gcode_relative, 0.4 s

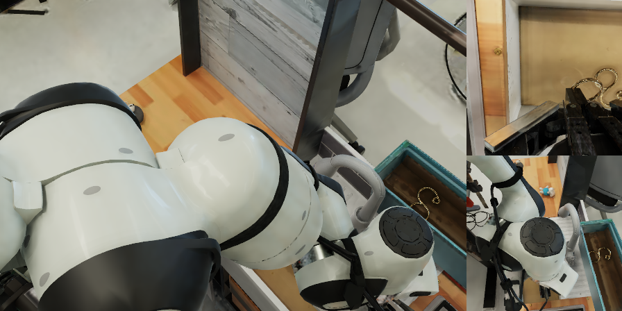R 607 -219 103, -1 -4 -100, -12 99 -4, 4. Camera 306 -251 1033, 30 38 -87, 79 -61 0

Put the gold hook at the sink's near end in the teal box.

G91 G1 X5.3 Y-6.3 Z72.3 A0.5 B-5.9 C2.8 S0.0
